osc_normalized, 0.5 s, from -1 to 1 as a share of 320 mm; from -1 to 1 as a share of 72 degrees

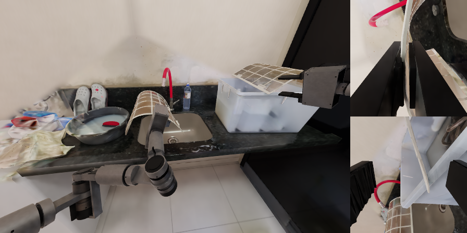R 749 -514 330, 92 35 -20, -5 -40 -92, 71. L 677 74 227, 99 12 -7, -10 32 -94, 4. Base. Camera 208 -1 477, 87 -2 -50, -1 -100 1

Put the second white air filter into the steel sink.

[-0.001, -0.001, 0.000, 0.000, 0.000, 0.000, -1.00, -0.055, -0.182, -0.001, 0.064, 0.027, -0.076, 1.00, 0.000, 0.000, -0.003]
